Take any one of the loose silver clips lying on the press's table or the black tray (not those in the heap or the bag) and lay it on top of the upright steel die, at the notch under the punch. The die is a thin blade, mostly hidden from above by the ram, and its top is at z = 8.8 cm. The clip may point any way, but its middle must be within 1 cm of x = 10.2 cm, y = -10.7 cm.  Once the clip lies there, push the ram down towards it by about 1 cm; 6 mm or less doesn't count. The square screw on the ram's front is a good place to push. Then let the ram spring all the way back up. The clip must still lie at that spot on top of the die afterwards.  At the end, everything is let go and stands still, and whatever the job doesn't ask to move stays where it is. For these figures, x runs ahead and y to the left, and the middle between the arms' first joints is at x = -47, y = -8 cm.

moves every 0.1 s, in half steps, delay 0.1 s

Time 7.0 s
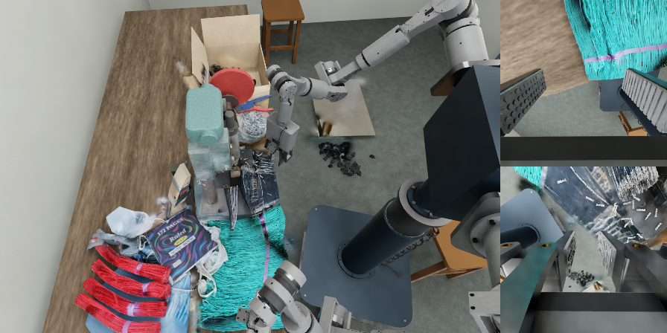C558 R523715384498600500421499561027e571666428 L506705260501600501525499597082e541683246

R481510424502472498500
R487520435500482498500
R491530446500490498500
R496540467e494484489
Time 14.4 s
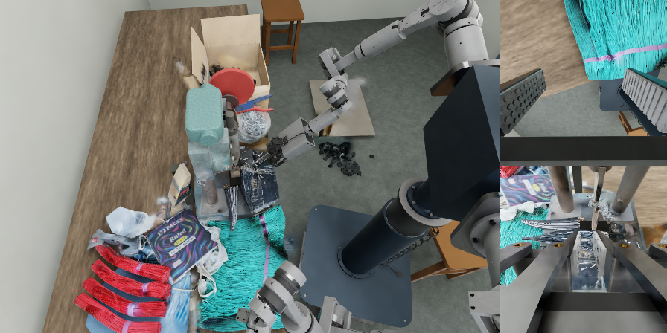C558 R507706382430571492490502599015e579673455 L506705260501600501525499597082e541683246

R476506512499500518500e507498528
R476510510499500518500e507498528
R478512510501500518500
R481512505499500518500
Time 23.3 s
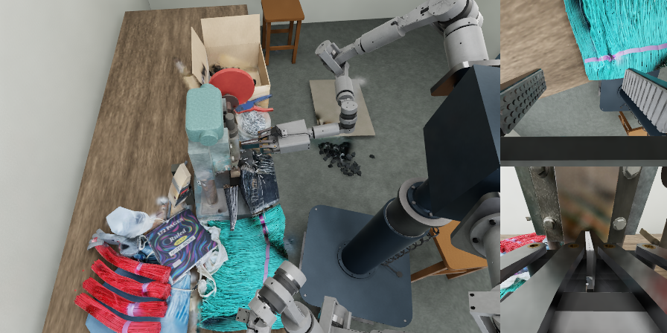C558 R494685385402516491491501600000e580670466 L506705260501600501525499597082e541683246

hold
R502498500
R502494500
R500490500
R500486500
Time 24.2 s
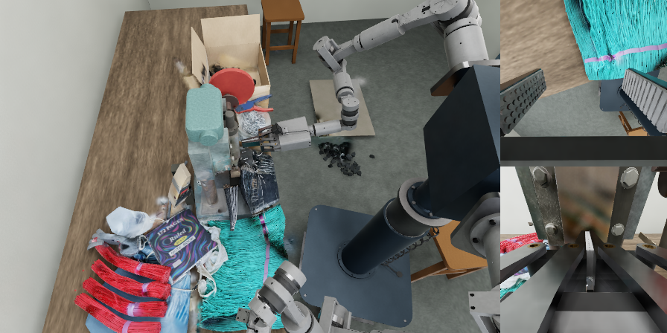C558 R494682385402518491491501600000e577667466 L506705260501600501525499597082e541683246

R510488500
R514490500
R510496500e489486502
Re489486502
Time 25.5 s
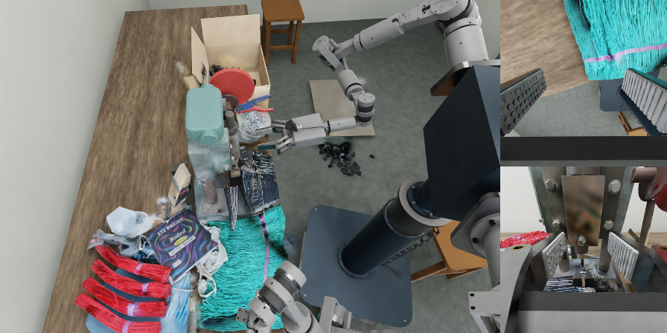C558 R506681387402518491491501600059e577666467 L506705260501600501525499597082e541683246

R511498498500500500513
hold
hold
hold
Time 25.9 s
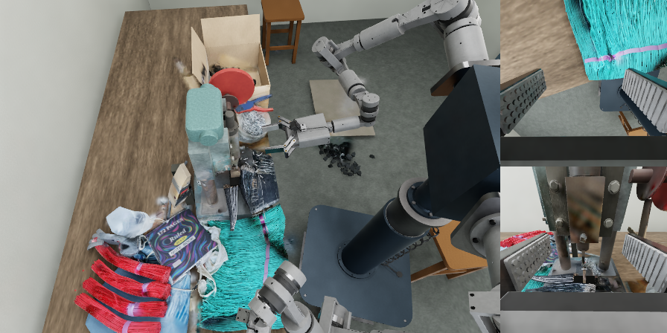C558 R508681387402518491491501600079e576666466 L506705260501600501525499597082e541683246

hold
hold
hold
hold
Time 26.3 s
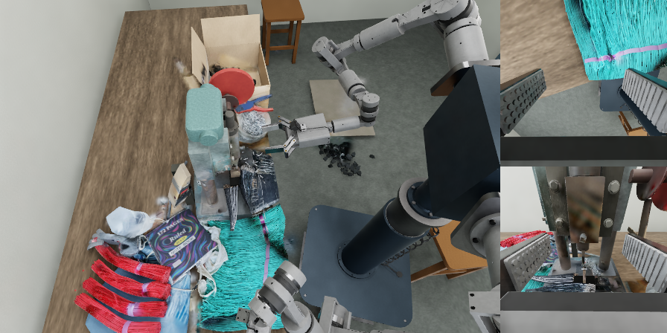C558 R508681387402518491491501600079e576666466 L506705260501600501525499597082e541683246

hold
hold
hold
hold
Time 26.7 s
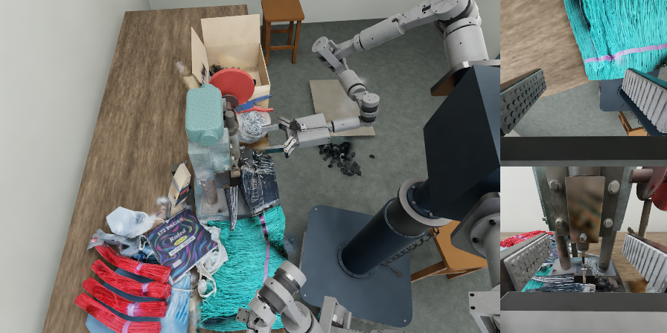C558 R508681387402518491491501600079e576666466 L506705260501600501525499597082e541683246

hold
hold
hold
hold
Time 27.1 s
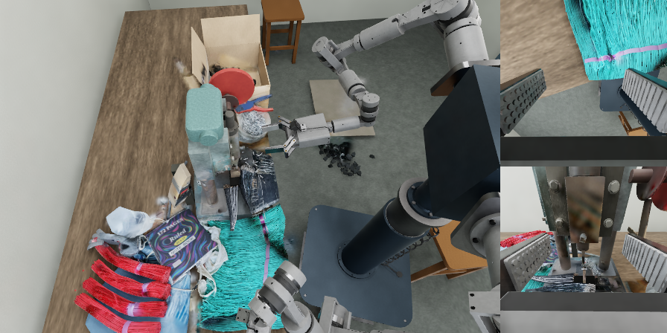C558 R508681387402518491491501600079e576666466 L506705260501600501525499597082e541683246

done
